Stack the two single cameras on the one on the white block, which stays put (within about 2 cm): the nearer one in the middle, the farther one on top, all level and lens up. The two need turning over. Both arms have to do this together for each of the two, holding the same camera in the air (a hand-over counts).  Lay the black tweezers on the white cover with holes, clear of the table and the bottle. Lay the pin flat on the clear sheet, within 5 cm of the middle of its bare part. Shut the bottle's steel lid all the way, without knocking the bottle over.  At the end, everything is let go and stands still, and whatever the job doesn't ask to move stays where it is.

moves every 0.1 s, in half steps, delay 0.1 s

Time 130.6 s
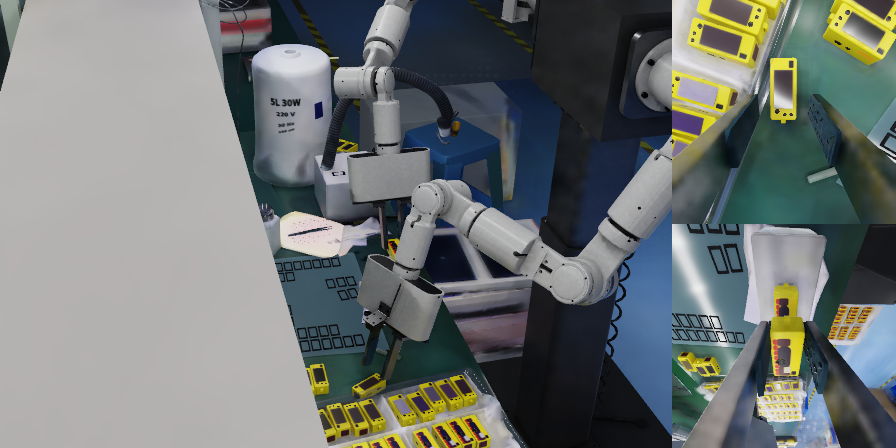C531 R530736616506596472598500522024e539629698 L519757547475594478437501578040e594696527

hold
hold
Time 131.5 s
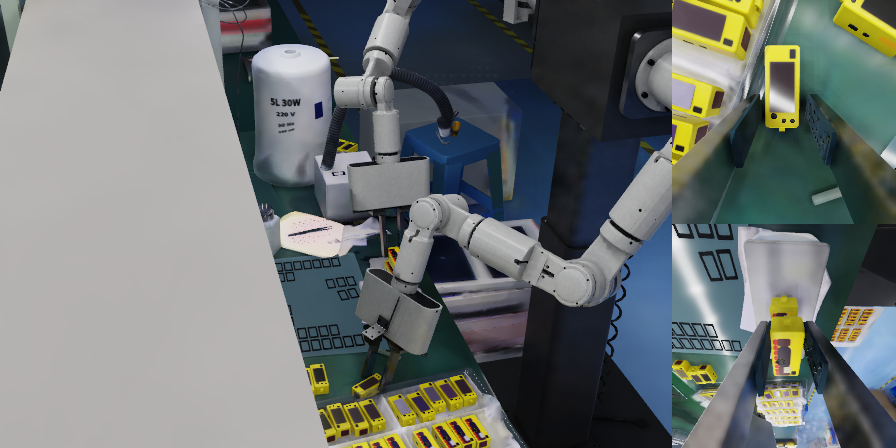C531 R530742617506596472597500522024e538634699 L518764546474594478437501578030e596698528

R500508500500500500519 L502502502500500500476
R502504500500500500519 L500500500500500500477
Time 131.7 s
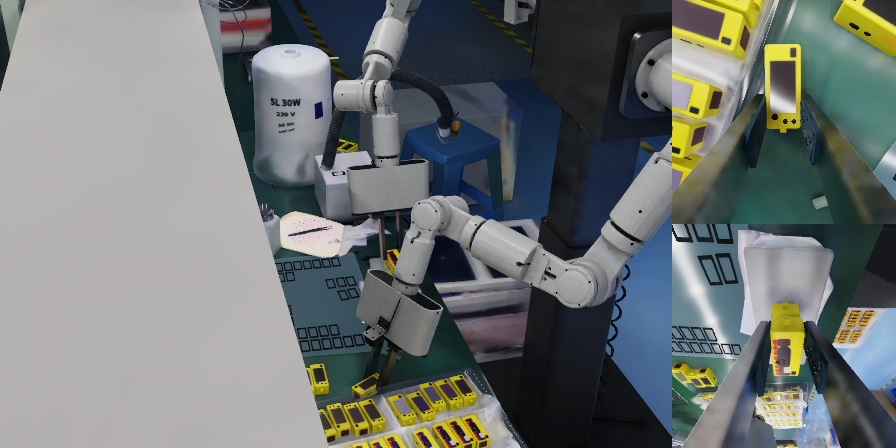C531 R530743618506596472598500522026e538636700 L518764546473594478437501578024e597699529

R500502500500500500514 L500500500500500500477
L500500500500500500477
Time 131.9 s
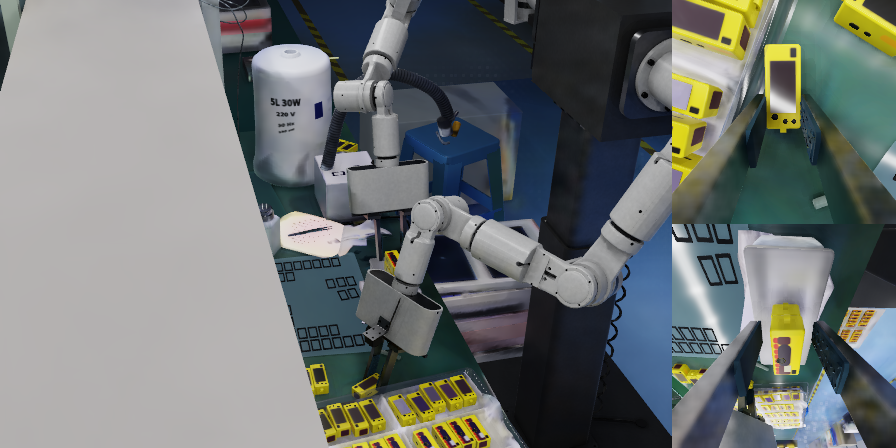C531 R530744618506596472598500522042e538636700 L518764546474594478437501578024e597699529

hold
hold
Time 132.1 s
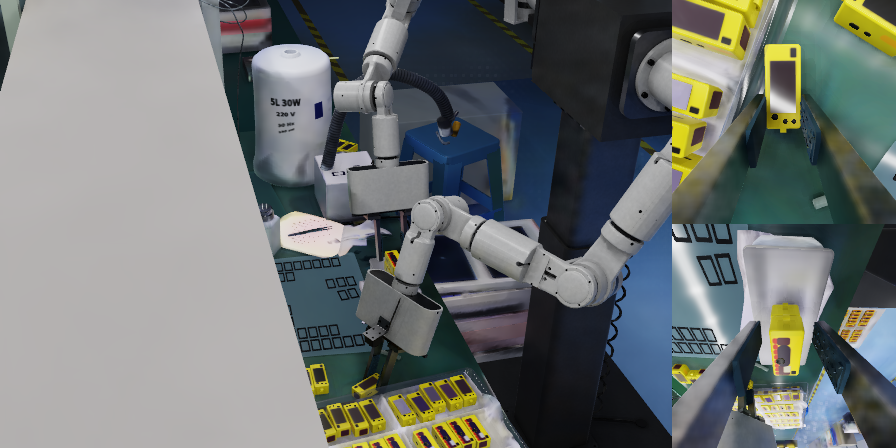C531 R530744618506596472598500522042e538636700 L518764546474594478437501578024e597699529

R500484500 L500482502
R498466500 L500466502
R491430502492494500500 L498430510508500502490
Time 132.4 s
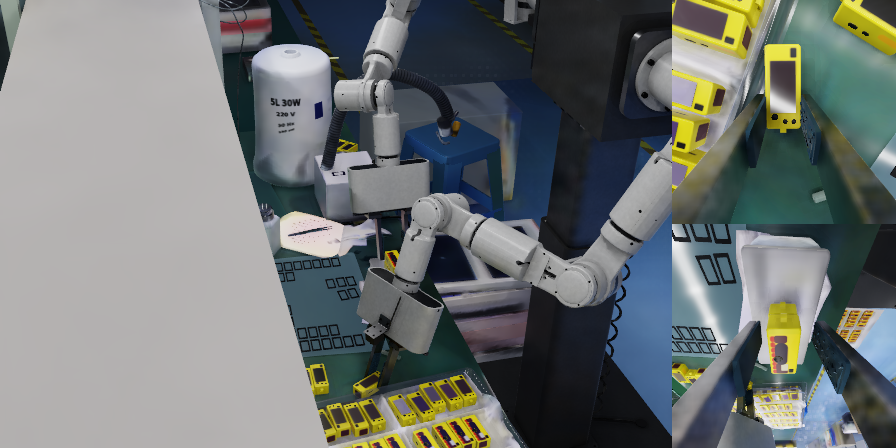C531 R530742618507596472597500522042e537635700 L518762547474594478437501578024e596699529

R487404505484488501500 L496400518513498505490
R478388508469478503500 L493388531540492513490
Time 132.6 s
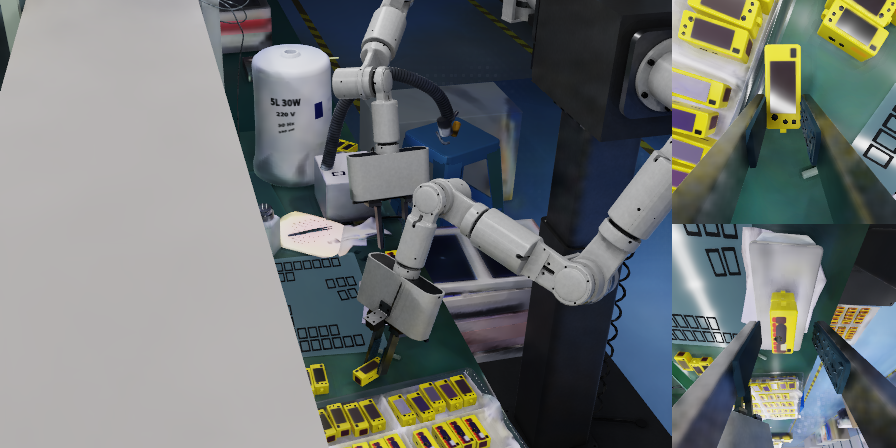C531 R530734618508595468597501526042e536630705 L518754549473594481437497577024e595697528

R474382507454468504500 L492388545565488520490
R472382506445464509500e472522641 L496402546578492519490
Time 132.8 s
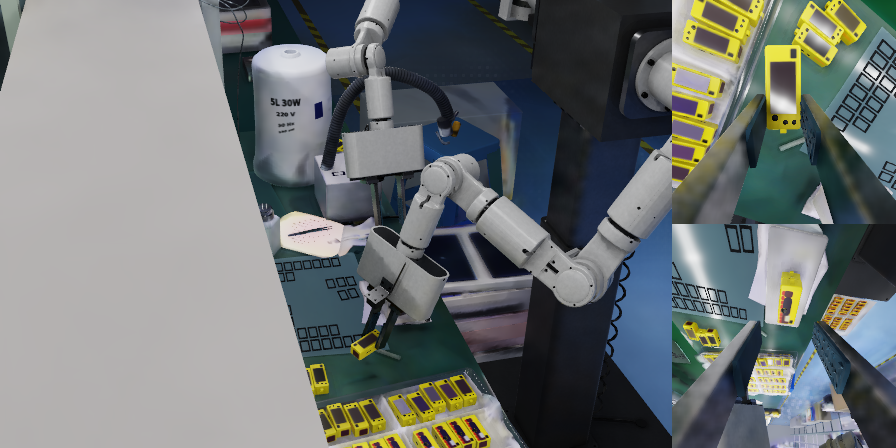C531 R528721618511589456593507536042e533627716 L517741553468595499435479573024e596697526

R465380509442464512500 L498410549586494516490
R463386510444470515500 L500420549589496513490
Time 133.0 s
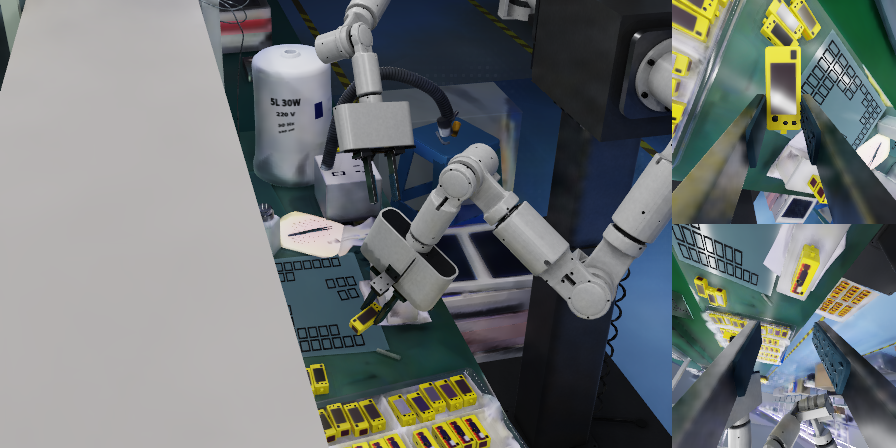C531 R524708619514579440586520547042e530629730 L517731558461588526435454560024e601700522

R462386504443474516500 L501428551587500513490e552536513
R469400481456480515500 L504430550588502511490e544532526
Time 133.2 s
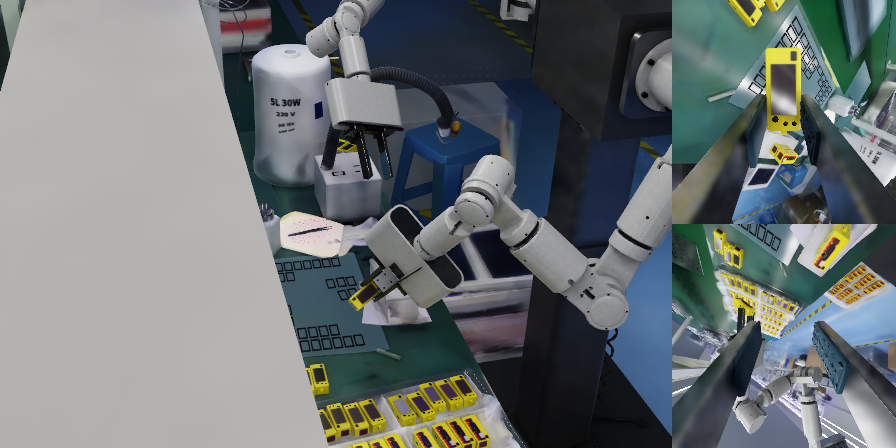C531 R521695619518565426578537551042e530635741 L516722563457573553438433541024e606703522

R471414465467488511500 L506428557591504507490
R488456459480494506500 L506422557591506503490
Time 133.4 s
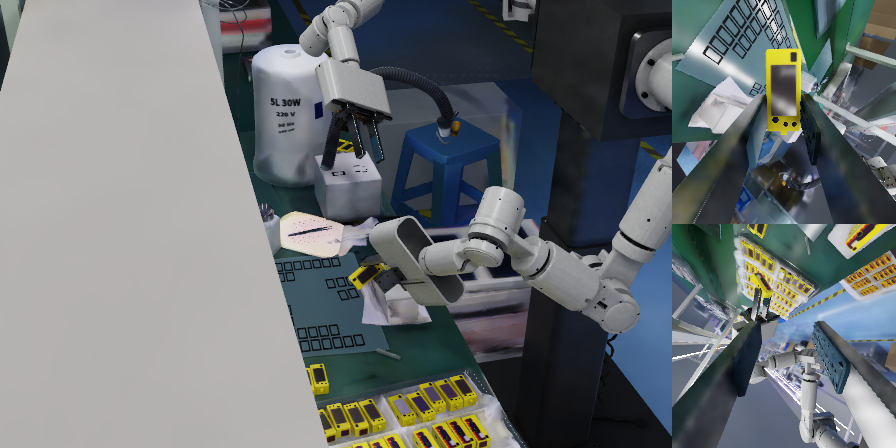C531 R517685617520554418572548550042e530640744 L517715569455549574441421517024e611707525

R504498462 L510422559590510499490
R507508479 L513416564589516495490
